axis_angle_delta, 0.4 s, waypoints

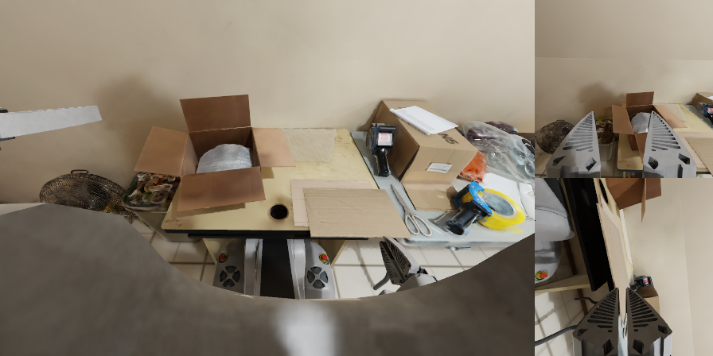R 17 -307 31, 98 -3 -22, 21 -18 96, 15. L 15 338 416, 94 1 -35, 2 -100 2, 119. Base. Head 0 45. Camera -240 24 550, 70 1 -71, 1 -100 0

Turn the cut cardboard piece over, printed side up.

right position: -0.2 0.4 -0.8; rotation: -0.62 -0.76 0.20 5.2; gripper: 2.5
left position: 0.0 0.0 0.0
base: 0.0 0.0 0.0
